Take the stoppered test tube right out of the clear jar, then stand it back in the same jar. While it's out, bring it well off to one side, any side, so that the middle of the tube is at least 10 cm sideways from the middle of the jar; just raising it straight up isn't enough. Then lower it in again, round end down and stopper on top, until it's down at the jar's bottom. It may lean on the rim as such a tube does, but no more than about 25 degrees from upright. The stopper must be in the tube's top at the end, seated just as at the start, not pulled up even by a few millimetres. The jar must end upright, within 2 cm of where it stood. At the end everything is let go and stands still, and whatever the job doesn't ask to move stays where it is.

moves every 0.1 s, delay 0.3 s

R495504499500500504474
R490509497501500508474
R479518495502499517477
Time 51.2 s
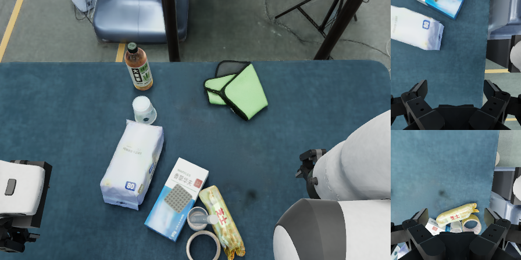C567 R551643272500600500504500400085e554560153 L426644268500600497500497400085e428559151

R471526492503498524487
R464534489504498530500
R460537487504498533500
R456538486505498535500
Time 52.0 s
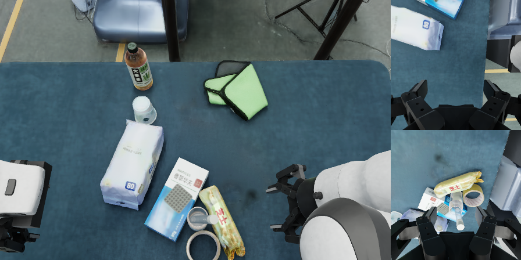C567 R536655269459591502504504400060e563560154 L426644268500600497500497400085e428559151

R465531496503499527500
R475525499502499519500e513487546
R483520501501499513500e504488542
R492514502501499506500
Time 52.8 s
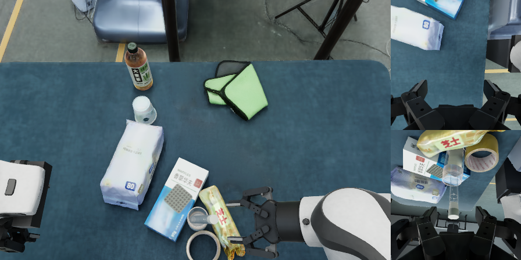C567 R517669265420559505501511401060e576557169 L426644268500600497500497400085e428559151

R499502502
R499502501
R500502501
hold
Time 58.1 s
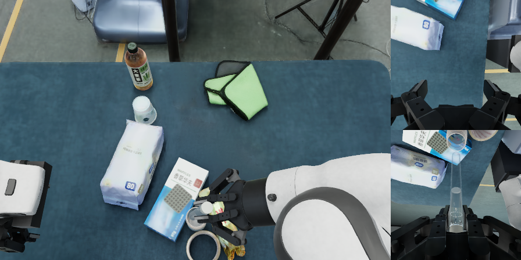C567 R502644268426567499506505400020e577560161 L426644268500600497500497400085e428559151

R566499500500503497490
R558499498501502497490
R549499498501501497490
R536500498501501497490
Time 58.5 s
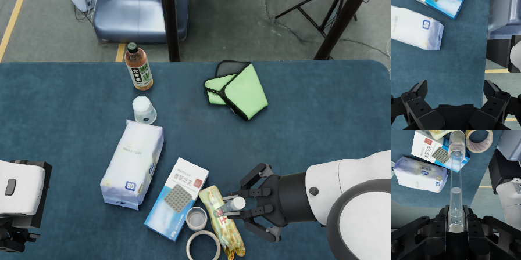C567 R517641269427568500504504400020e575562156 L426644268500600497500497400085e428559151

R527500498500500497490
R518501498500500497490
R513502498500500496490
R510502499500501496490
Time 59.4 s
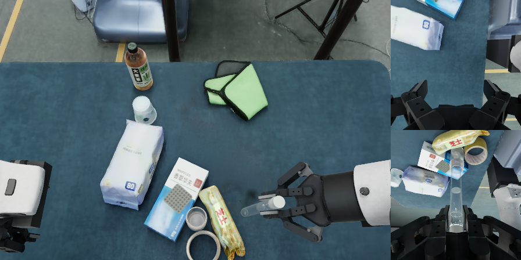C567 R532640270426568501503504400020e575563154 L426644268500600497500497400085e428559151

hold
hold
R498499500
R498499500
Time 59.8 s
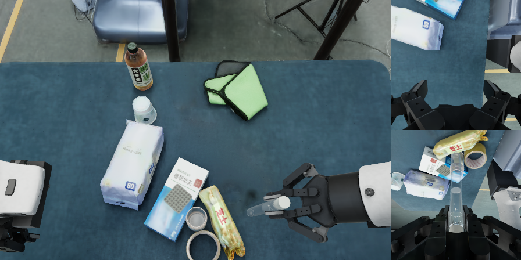C567 R534641269428569501503505400020e574562154 L426644268500600497500497400085e428559151

hold
hold
hold
hold
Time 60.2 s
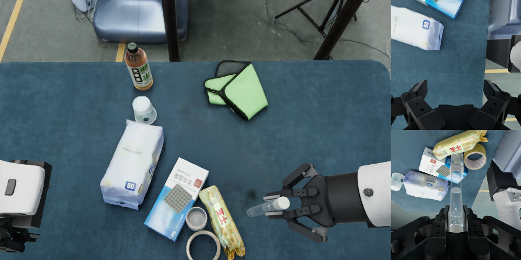C567 R534641269429570501503505400020e573562154 L426644268500600497500497400085e428559151

R487499500
R474499500
R455499501
R440500501
R432503502
R430506501
R440510502
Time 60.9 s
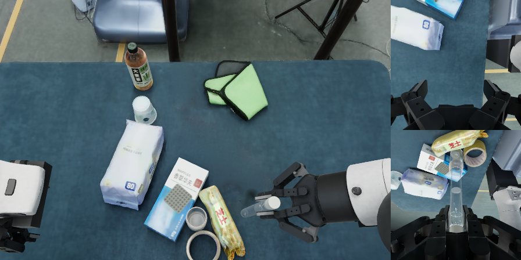C567 R528640269429571500504504400020e573562154 L426644268500600497500497400085e428559151

R450514503
R466521505
R477526507
R487532506
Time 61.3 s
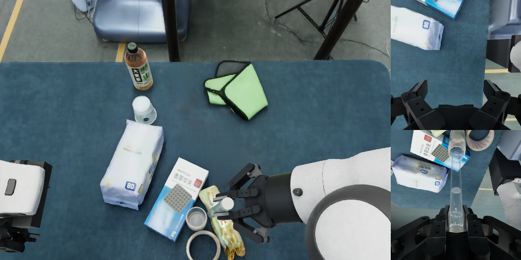C567 R510640269429571500505504400020e574561156 L426644268500600497500497400085e428559151

R493537505
R495543504e491488530
R496547503e490487535
R497550503
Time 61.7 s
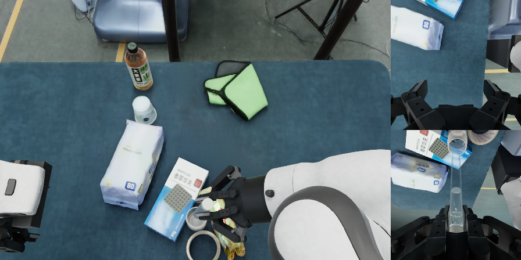C567 R502647270429570500503503400020e574559162 L426644268500600497500497400085e428559151

R497551503
R497550504
R497548504
R499544503
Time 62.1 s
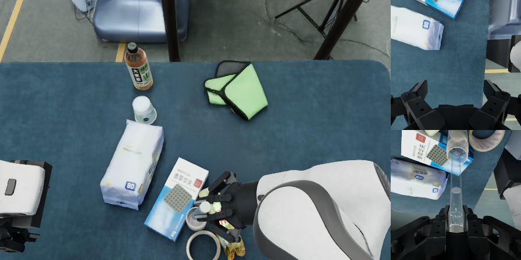C567 R501658270428570501502503400020e571556170 L426644268500600497500497400085e428559151

R500541502
R501534501
R501529501
R501522502
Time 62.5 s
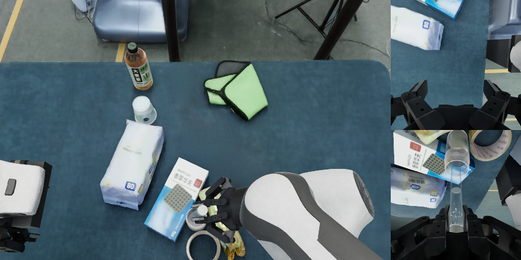C567 R500670270428569500502503400020e567553180 L426644268500600497500497400085e428559151

R502518502
R502513503
R502509504
R501507504
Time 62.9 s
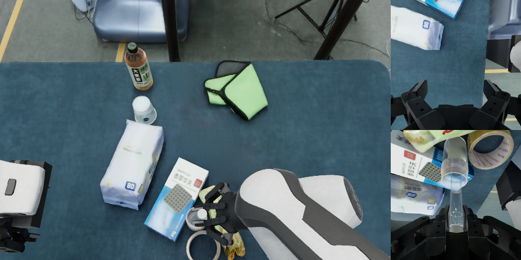C567 R500677269428569500503502400020e564552187 L426644268500600497500497400085e428559151

R501506504
R501506504
R501506503
R501506502
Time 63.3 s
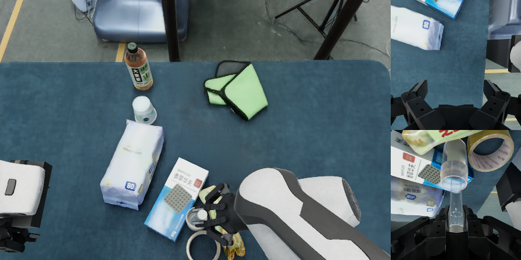C567 R500678269428569500503502400020e563552188 L426644268500600497500497400085e428559151

R501504501
R501502501
hold
hold
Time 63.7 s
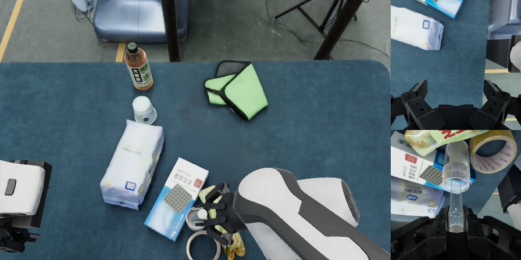C567 R500679269428570501503504400020e563552189 L426644268500600497500497400085e428559151

hold
hold
hold
R500500500500500500540
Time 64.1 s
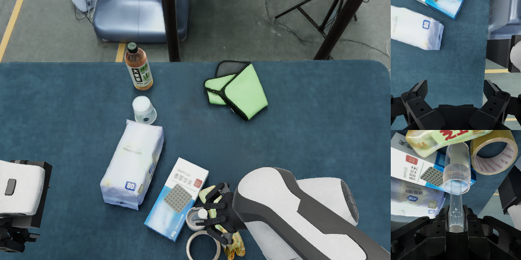C567 R500680270429570501503505400020e563552190 L426644268500600497500497400085e428559151

R500500500500500500540
R500500500500500500540
R500500499500500500531
R500500499500500500522
R500500499500500500513
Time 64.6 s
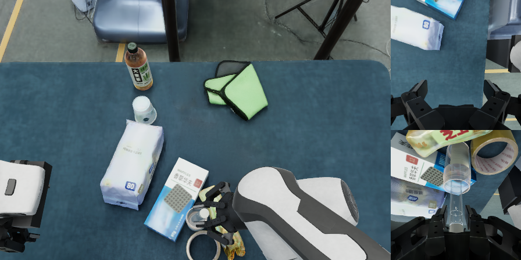C567 R500680270429570501503505400033e563552190 L426644268500600497500497400085e428559151

hold
hold
hold
hold
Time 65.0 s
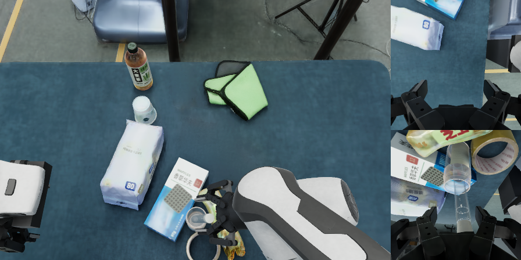C567 R500680270429570501503505400059e563552190 L426644268500600497500497400085e428559151

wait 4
R506494499
R512488498
R527474498
R540460497
R543453495
R541452493499502503500
R530463490499502502500
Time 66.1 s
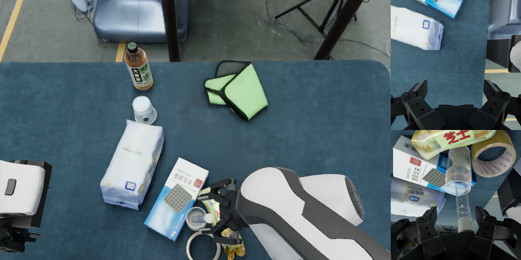C567 R504678271430571501505505400059e565552187 L426644268500600497500497400085e428559151

R521474489
R511487488
R506495489497500500500
R504499490496500500500
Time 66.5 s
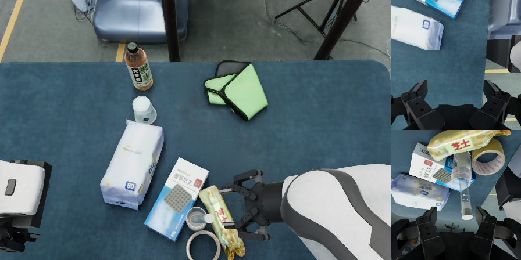C567 R515665272429570503503507400059e570555173 L426644268500600497500497400085e428559151

R504500492496500499500
R505500493496501499500
R505500493496501499500
R504499495
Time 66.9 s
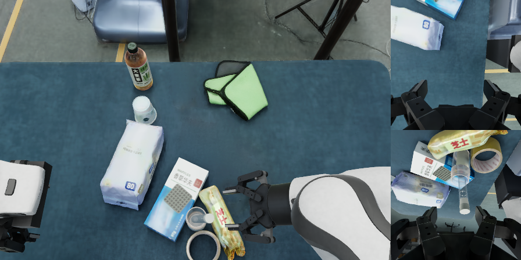C567 R516663271428569503503508400059e571556169 L426644268500600497500497400085e428559151

R503498496
R502498498
hold
hold
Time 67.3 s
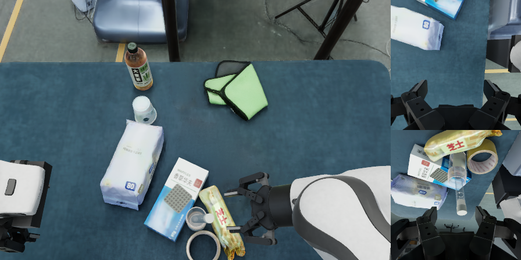C567 R517663270429570501503505400059e571556169 L426644268500600497500497400085e428559151

hold
hold
hold
hold
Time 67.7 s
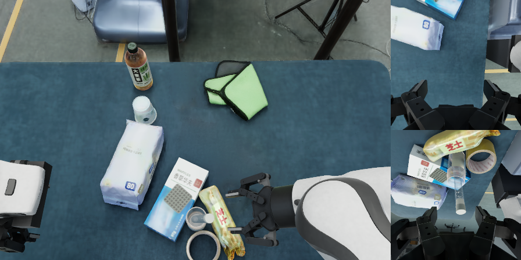C567 R517663269429570501503504400059e571556167 L426644268500600497500497400085e428559151

hold
hold
hold
hold
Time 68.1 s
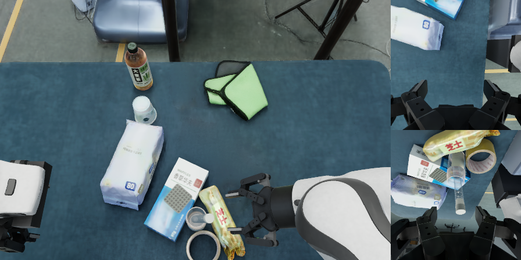C567 R517663269429570501503504400059e571556167 L426644268500600497500497400085e428559151

hold
hold
hold
hold
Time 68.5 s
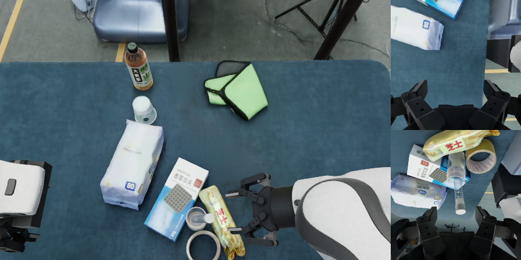C567 R517663269429570501503504400059e571556167 L426644268500600497500497400085e428559151

hold
hold
hold
hold
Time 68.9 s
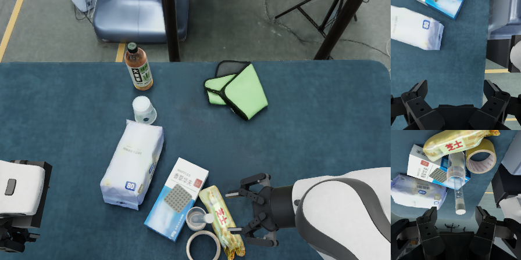C567 R517663269429570501503504400059e571556167 L426644268500600497500497400085e428559151

done
